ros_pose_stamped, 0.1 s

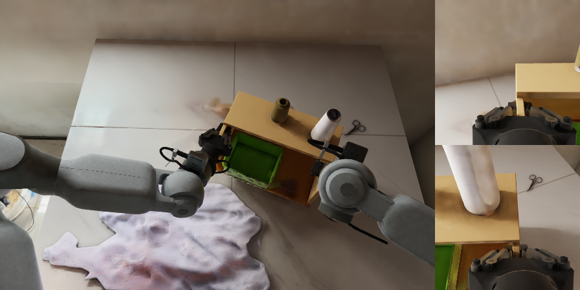R 445 -317 151, 48 -19 -86, -36 -93 0, 10. L 571 -55 169, 88 -34 -33, -36 -93 0, 10. Camera 113 -38 922, 45 2 -89, 3 -100 0
right_pose: {position: {x: 0.4454, y: -0.3173, z: 0.1510}, orientation: {x: 0.947, y: -0.178, z: 0.264, w: 0.048}}
right_gripper: {position: 0.0100}
left_pose: {position: {x: 0.5707, y: -0.0549, z: 0.1686}, orientation: {x: 0.800, y: -0.151, z: 0.571, w: 0.106}}
left_gripper: {position: 0.0100}

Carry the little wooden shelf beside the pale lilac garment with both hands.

right_pose: {position: {x: 0.4054, y: -0.3605, z: 0.1500}, orientation: {x: 0.939, y: -0.216, z: 0.262, w: 0.059}}
right_gripper: {position: 0.0000}
left_pose: {position: {x: 0.5523, y: -0.1085, z: 0.1657}, orientation: {x: 0.793, y: -0.186, z: 0.565, w: 0.131}}
left_gripper: {position: 0.0000}
